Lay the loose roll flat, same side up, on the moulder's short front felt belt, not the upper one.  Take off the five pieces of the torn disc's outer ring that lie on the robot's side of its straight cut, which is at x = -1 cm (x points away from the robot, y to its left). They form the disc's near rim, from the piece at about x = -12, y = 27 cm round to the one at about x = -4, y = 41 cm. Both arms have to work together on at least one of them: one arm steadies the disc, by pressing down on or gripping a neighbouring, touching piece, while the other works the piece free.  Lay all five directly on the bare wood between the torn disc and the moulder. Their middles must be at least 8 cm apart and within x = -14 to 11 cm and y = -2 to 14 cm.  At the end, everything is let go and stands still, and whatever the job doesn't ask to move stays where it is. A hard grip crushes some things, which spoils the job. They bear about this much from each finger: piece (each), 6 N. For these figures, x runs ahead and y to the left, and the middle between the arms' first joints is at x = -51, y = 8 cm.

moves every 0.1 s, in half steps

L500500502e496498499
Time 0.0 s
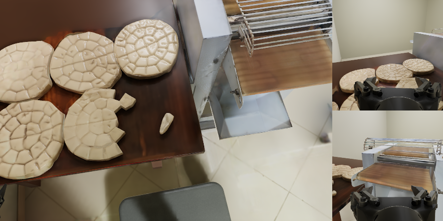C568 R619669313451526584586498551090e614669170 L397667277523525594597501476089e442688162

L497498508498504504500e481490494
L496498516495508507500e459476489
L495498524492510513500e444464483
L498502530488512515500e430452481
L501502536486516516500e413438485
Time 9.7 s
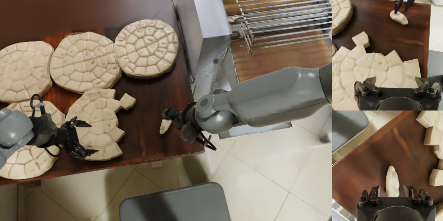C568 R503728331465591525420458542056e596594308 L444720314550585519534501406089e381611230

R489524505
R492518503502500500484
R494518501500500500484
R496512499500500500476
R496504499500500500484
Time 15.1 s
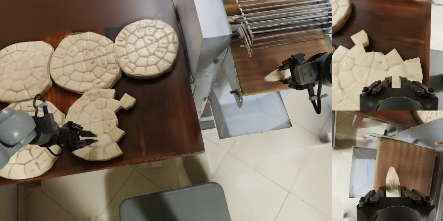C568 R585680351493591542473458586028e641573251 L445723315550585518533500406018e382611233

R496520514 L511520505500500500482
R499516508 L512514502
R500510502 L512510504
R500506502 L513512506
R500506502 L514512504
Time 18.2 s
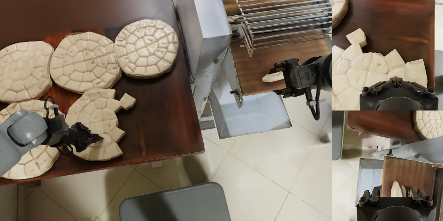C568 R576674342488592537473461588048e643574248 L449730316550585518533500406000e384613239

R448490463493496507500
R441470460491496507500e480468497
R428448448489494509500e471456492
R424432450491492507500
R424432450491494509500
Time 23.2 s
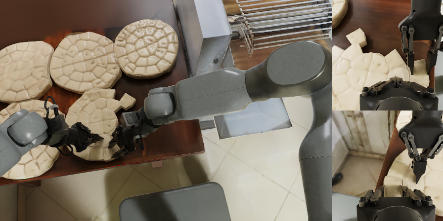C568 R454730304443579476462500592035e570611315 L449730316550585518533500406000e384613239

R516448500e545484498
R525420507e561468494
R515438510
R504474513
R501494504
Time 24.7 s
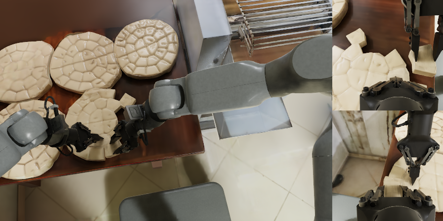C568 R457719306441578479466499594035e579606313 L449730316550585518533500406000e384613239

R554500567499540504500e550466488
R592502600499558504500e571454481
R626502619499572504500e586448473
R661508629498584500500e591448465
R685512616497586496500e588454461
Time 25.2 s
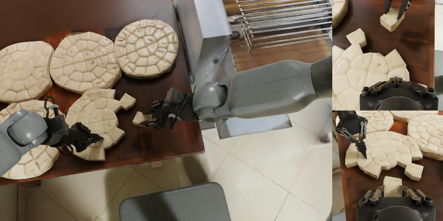C568 R485719334437576517526500596035e595596308 L449730316550585518533500406000e384613239

R686512590497578494500e580462460
R662512559497562492500e563472464
R605508528499538494500e539484477
R543502508500516498500e517494490
R510502497
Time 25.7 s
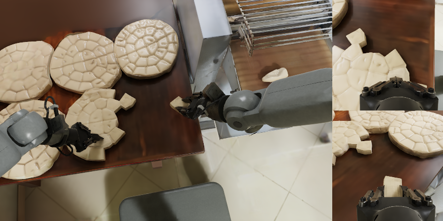C568 R512721345452579538561499579035e607590302 L449730316550585518533500406000e384613239

hold
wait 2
R500514498 L498494498500504500500
R500526498 L496488498500508500500
R502534498 L496484498500510500500
R502532498 L494484501500508502500
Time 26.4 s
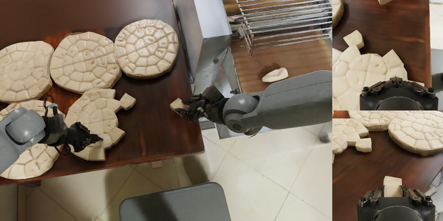C568 R512725345452579538561499579035e606593303 L448728315551585515528500404000e384612239

R500524498 L486488498502510502500
R500516498 L479490491502512500500
R500512500 L473492487500510500500
R500512502 L471492488500508502500
R500512500 L471492490502510502500
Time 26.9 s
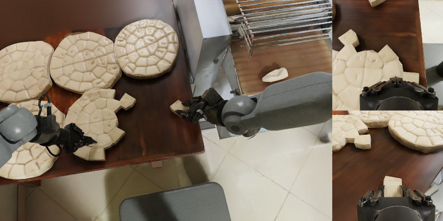C568 R512728345452579538561499579035e605595305 L444726312551586509518500402000e383611237

R500512500 L473492491502510500500
R500510500 L471496488500510500500
R502506500 L471500488500510502500
R502504500 L471500488502510502500
R500506500 L473500489502512502500
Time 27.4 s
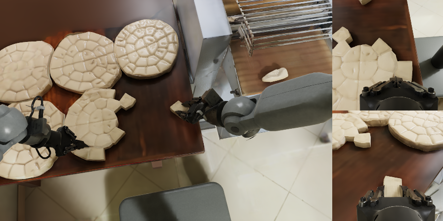C568 R513729345452579538561499579035e604596305 L437727308551586504508500400000e383611236

R500506500 L471502488500512502500
R500506500 L477500491500508500500
R500504502500500500515 L481506494502508500500
R500502502500500500515 L485512494502508502500
R500502500500498500511 L489510495
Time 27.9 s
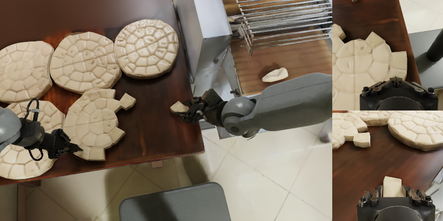C568 R513730345452579538561499579047e604596305 L432728306550587501500501400000e383611235

R500494498 L496504498
R504486499
R502482498
R502484498 L500500502
R502486496
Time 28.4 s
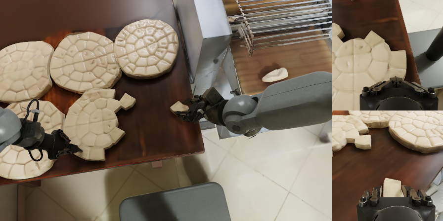C568 R513727345451579538561499579049e605594304 L432729306550587500500501400000e383611236

R504486497 L500502502
R504488497
R502488498
R502490496
R502490496
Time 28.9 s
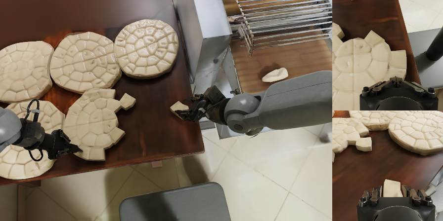C568 R513724345451579538561499579049e607592303 L432729306550587500499501400000e383611236

R502490496 L500502500
R502490496
R502490496
R502490496 L500502500
R502490498
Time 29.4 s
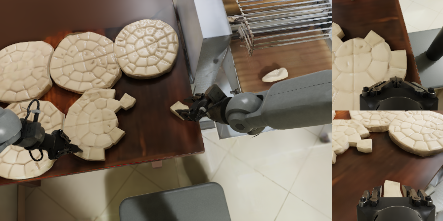C568 R514721345451579538561499579049e608590302 L432729306550587500499501400000e383611236

R502490496
R502492496 L500502500
R502496496
hold
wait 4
R473504491500492500500e485506510
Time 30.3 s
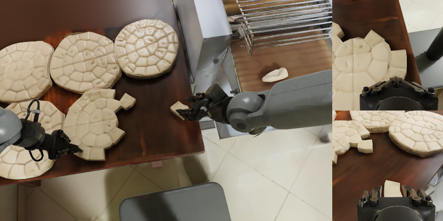C568 R513720344451579538560499580049e606591302 L432730306550587500499501400000e383611236

R398514463502472498500e443524535
R303522416504446499500e389554561
R234524359502432502500e350582570
R322516395499456504500e398558541
R325508373497460510500e399566530
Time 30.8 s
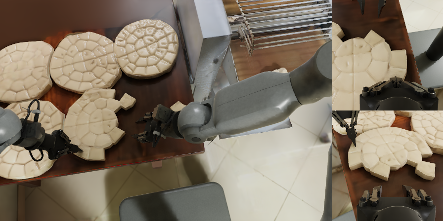C568 R471724322440578518525497597049e585602312 L432730306550587500499501400000e383611236

R313500357498458512500e392578525
R331490355496464514500e403568516
R423496426497484506500e453534504
R480500483
R496498503
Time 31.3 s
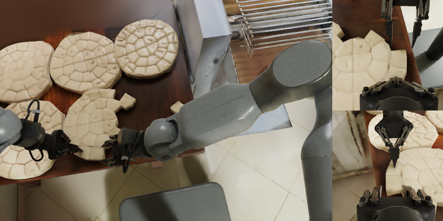C568 R448723302434575505506499600049e571612315 L432730306550587500499501400000e383611236

R496498501
R496498501
hold
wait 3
R486514500
R472528498
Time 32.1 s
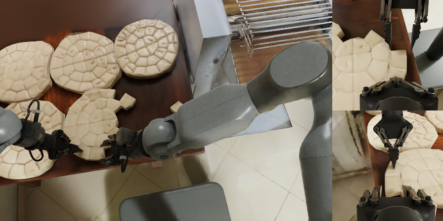C568 R446725303434575505507499600049e570614315 L432730306550587500499501400000e383611236

R472530496e486552502
R476524497e498556502
R482520500
R486518502
R492510499500502502485
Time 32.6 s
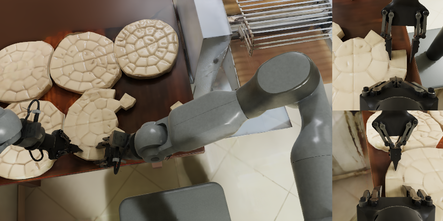C568 R441730303433574505507499600047e567622315 L432730306550587500499501400000e383611236

R496502499500502502485e506518499
R500500498498500500490e508512499
hold
hold
hold
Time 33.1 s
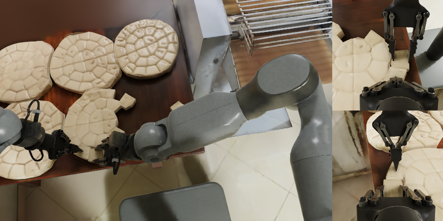C568 R440730303433574505507499600036e568624315 L432730306550587500499501400000e383611236

hold
R504490501
R506480499
R515448494
R523420493e550474500
R514440498e540488499
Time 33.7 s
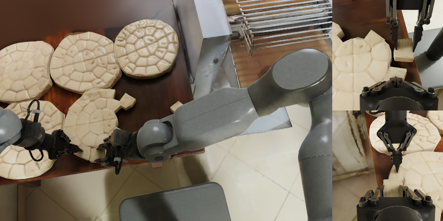C568 R444721301434575505507500600036e573620315 L432730306550587500499501400000e383611236

R502474502
hold
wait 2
R509500505e510500499
R539504525502506500500e539502497
R578510550502514498500e578504492
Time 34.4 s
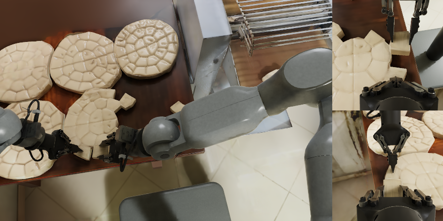C568 R448719305433574507509499600036e581620314 L432730306550587500499501400000e383611236

R619514566500520498500e613506482
R648516571498526498500e641506468
R669516568498530498500e658506450
R676512555498532500500e662506432
R677508539498532500500e658506413
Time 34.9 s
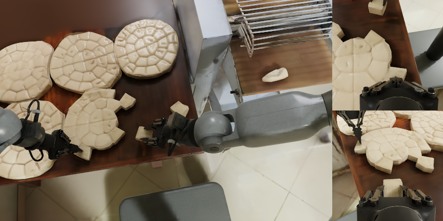C568 R481722319437575520528498596036e611621306 L432730306550587500499501400000e383611236

R666504523498532500500e643504403
R646500511498530502500e624502399
R621498501498526502500e599502406
R591496497498520502500e572502423
R555498495498512502500e543500451
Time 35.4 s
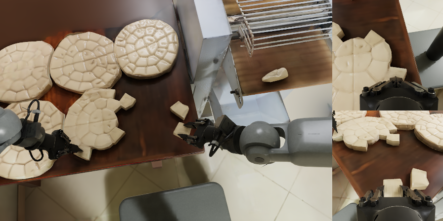C568 R514721322442574534550499587036e638622283 L432730306550587500499501400000e383611236

R525500495e517500478
R504500497
hold
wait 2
R498512500
R500524500
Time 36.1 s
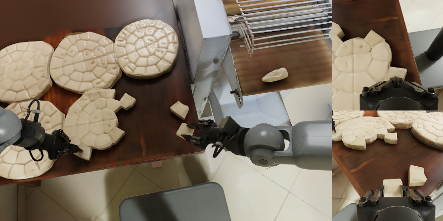C568 R516722321442574534551500586036e640622281 L432730306550587500499501400000e383611236

R502534498
R502534498
R502532498
R502530498
R502524498
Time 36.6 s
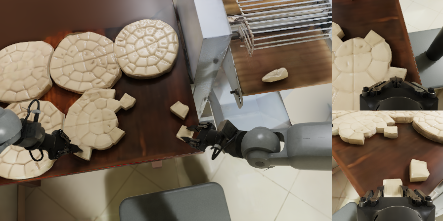C568 R516728321442574534551500586036e638624283 L432730306550587500499501400000e383611236

R502516498
R500510500500500498525
R500506500500500498525
R500504498500500500517
R502504498500500500505
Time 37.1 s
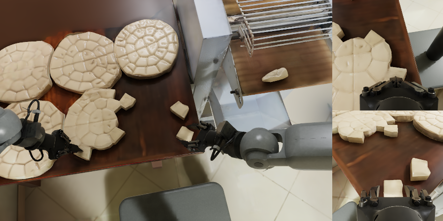C568 R516730321442574535551499586059e638625284 L432730306550587500499501400000e383611236

R502504498
R502504500
hold
R506476497 L500482500501516506500
R511448493 L500464500502530512500
R529422492502500502508 L489446505504534515540
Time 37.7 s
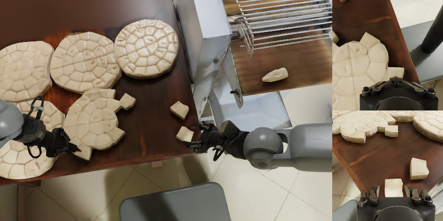C568 R518725319443575533550500587061e641623279 L431726305544590494486501401004e384609238

R547410492502500502508 L477438507504534515540
R561406494502504500513 L470436510504534515540
R561404498504504502509 L472436511504536515521
R534438502504502502506 L485460508503520508509
R515472512504504502500 L499484508
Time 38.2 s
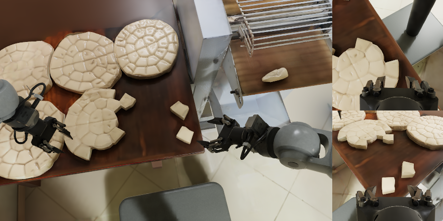C568 R530708317443575534551500586074e653619258 L424713307531594487462500408048e385602239

R501492504
R498494502
R496494501
R496496501
R498496502
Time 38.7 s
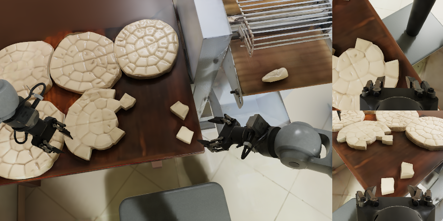C568 R530707317443574534551500586075e653619257 L424713307531594487462500408049e385602239

hold
hold
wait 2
L504510499
L508522497
L511530495
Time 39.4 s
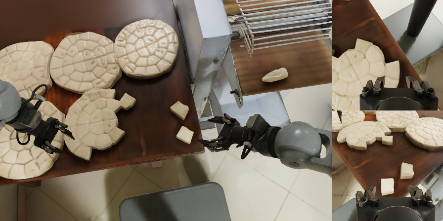C568 R530707317443574534551500586075e653619257 L425715307532594487462501408049e385603239

L511530493
L509528495
L509530495
L509530495
L509530493
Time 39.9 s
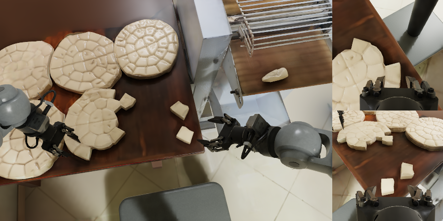C568 R530707317443574534551500586075e653619257 L428722306532594487462500408049e386605242

L509530493
L509530493
L505520495
L504518497
L506522497
